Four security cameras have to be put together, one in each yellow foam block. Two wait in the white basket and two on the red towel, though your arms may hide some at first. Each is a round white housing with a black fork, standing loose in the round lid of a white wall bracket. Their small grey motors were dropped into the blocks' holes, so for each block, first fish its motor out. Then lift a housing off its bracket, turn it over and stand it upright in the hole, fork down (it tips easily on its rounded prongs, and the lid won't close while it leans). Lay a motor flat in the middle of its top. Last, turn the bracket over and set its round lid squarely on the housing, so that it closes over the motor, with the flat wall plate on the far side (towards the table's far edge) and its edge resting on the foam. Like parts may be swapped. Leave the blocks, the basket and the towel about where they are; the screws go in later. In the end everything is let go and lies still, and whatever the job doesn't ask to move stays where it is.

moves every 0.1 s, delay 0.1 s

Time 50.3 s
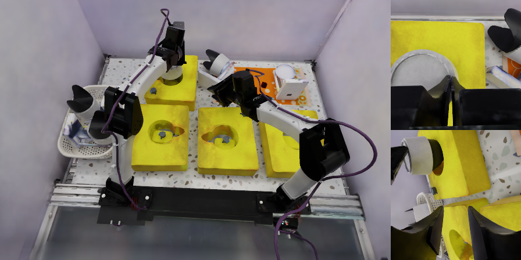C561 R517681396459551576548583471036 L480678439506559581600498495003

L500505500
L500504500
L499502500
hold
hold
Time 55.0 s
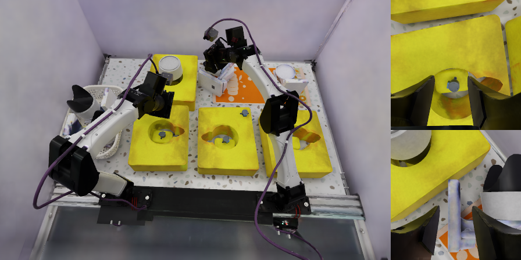C561 R514683434437558551563500578048 L466688374513581556597501476047

R507512498496498498500 L499505473494504500500
R507512498496499499500 L500504476494504500500
R505510498497499499500 L500504477494504499500
R502506498 L500503478494503499500
R499503497 L500503478494503499500
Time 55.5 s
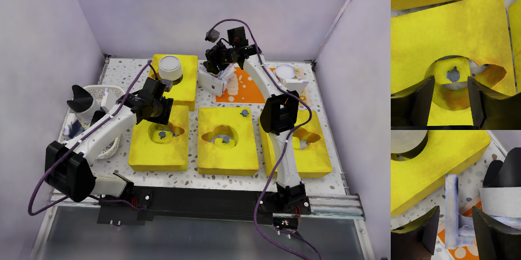C561 R516685434437560549562502578048 L465690369514584553596501473047

R498503497 L500503478494503500500
R498503498 L500502480495503500500
R498503498 L501502482495503499500
R499503498 L500501485496502499500
R499502499 L501500486496502499500
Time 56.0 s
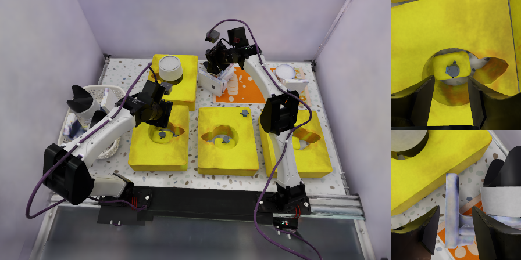C561 R517686434437560548562502579048 L464692366514585551596501472047

L501499487496502499500
R499496501 L501499487496502499500
R499496501 L501499489497502499500
R499496501 L501499492
R500496501 L501500496
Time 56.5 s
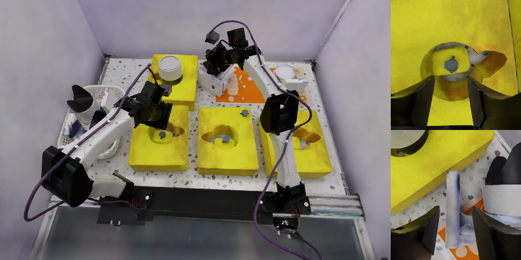C561 R517687433437561548562503579048 L464691364516586549596499471047

R500496501 L500501498
R500496501
R499496501
R499496501
R500497501
R500497501
R500497501
R500497501
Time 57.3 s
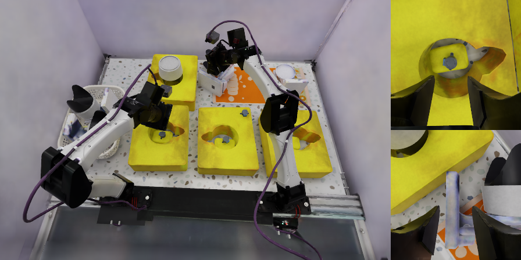C561 R517687434437561548562502579048 L464691363516586548595499470047

R501497500
R500497500
R500497500
R500498500
R501498500
R500498500
R500498500
R500498500
R495504501501501499500 L499507503502499500500
R489511502501501497500 L498514506503499500500
R485525504501501497500 L498525506503499500500
R483536505500501496500 L499528507504499499500
R486539506500501497500 L500521508504500499500
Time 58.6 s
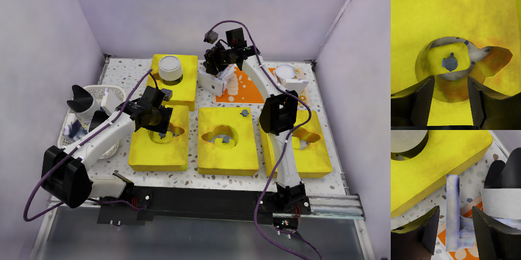C561 R514686434437560550562500579048 L464697362516587547595499470047

R491548507497502496500 L501517509504500499500
R496551507496502496500 L502514511505499499500
R496548507496502497500 L501515509504499499500
R497540504497502497500 L500512507
R496536503497502498500 L500509507
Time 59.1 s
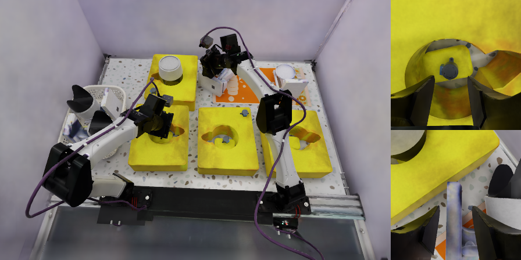C561 R511694436438560550562498579048 L464706362516586549595499470047

R496534502497501498500 L501507508
R495533502497501498500 L500509506
R496536501496501498500 L499510505
R497535499495501497500 L499509505
R497533498495501497500 L499509505
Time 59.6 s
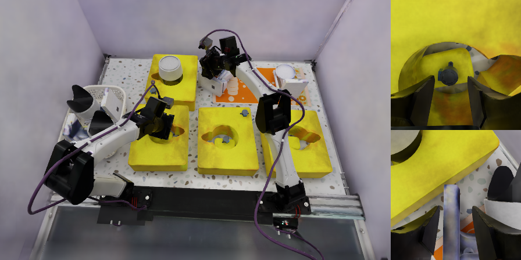C561 R511696438438559552562497578048 L464709363517585550595499470047

R498530498495501497500 L499508505
R498528498495501497500 L498506504
R498527498496501498500 L498503504
R498527498496501498500 L498501504
R498523498496501498500 L498500504
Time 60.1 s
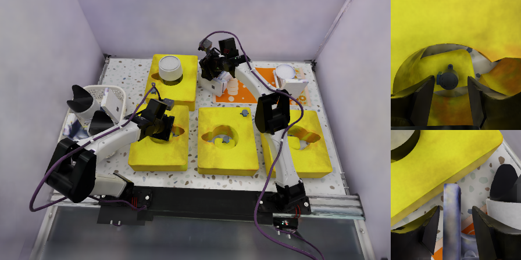C561 R511699438438560551562497579048 L465711363517585550595499470047

R499517498497501498500 L498500503
R500509499 L498501503
L498501502
R502496500 L498501501
R502496500
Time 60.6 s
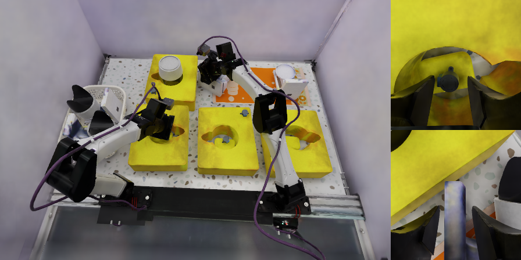C561 R510706437440562549562499578048 L465711364517585551595499470047

R501496499
R501496499
R501496500
R501494500
R501493501
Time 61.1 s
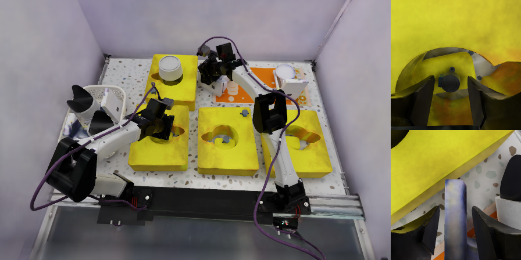C561 R510706437440563549562499578048 L464711364516585551596499470047

R500493501
R500493501
R500493501
R500493501501500501460 L500500500500500500460
R500493501501500501460 L500500500500500500460
R500493501501500501465 L500500500500500500465
R499493500501500501477 L500499500500500500471
R500494500501500501477 L500499500500500500471
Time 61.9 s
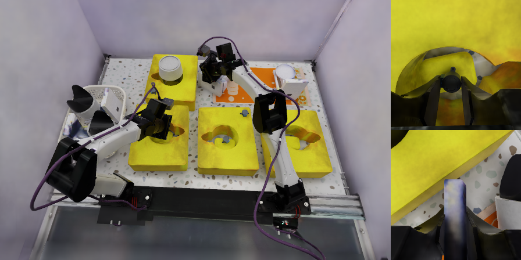C561 R510707437440563549563500578024 L464712364516585551596500470029

R499494500501500500477 L500499500500500500471
R500494501
R499494500
R505493504 L500490500
R510491506501502501490 L500481500
R514488508502502501490 L500466500
R515485509503503501490 L501452501
R514486509502503501490 L502454504
R514486508503503501490 L501453502
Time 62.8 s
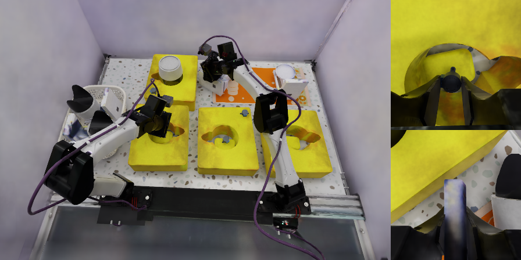C561 R512705438440562550564499577024 L464705364516585551596500470029

R513487508502502501490 L499456497
R510490506 L499464496
R511488507502502501490 L500461506
R511484507503502501490 L500461514500499500490
R510483507503502501490 L500465516
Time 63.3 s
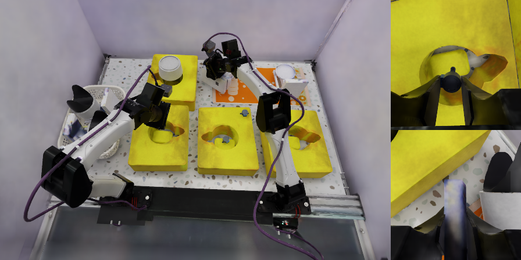C561 R515702440441562552566498575024 L465691366516584552596500471029

R511477507504502502490 L502469526501499500490
R511474507505502502490 L501476529500499500490
R513472507505502502490 L502476535501499500490
R511467506506502502490 L503474540502499499490
R508465504506501502490 L504474541503499499490
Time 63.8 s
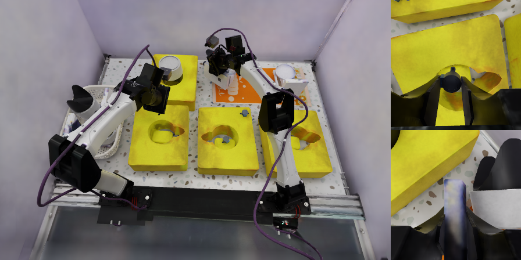C561 R518695441441558556567496574024 L465682377514583554597501474029

R506463502507501502490 L505474542504500499490
R504461501507500503490 L504476543504500499490
R504459500508500503490 L503478543504500498490
R504460500507500503490 L503479541504499498490
R504466500506500502490 L503480542504499498490
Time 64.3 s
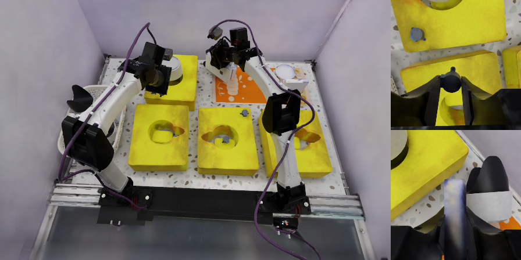C561 R519682441440552561568492573024 L466675395512580558597502477029

R504472500505500502490 L504480542504500498490
R504478501504500502490 L504481538504500498490
R504483502504500501490 L502482539505500498490
R503486503503500501490 L502482539505500498490
R503489503503500501490 L503483534504500498490
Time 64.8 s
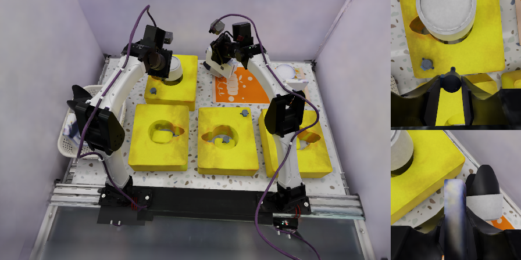C561 R519675440440549563568490573024 L467670411511577563598502480029

R503492504 L503489534504500497490
R503492504 L503494530503500497490
R503492504 L503496529502501497490
R503492504 L504496522502501498490
R502492503 L505496518502501498490
